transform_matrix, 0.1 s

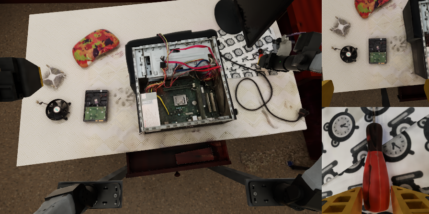R 524 -406 34, 51 13 -85, -10 -97 -21, 26. L 277 360 432, 45 2 -89, 2 -100 -1, 93. Camera 150 78 706, 24 -1 -97, -1 -100 0
right matrix: 0.857 -0.097 0.506 0.524 -0.187 -0.974 0.131 -0.406 0.480 -0.207 -0.852 0.034; gripper: 0.026
left matrix: 0.892 0.017 0.452 0.277 0.011 -1.000 0.016 0.360 0.452 -0.009 -0.892 0.432; gripper: 0.093

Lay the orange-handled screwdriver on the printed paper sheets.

right matrix: 0.839 -0.090 0.536 0.532 -0.184 -0.975 0.125 -0.410 0.511 -0.203 -0.835 0.022; gripper: 0.000
left matrix: 0.892 0.017 0.452 0.277 0.011 -1.000 0.015 0.360 0.453 -0.009 -0.892 0.432
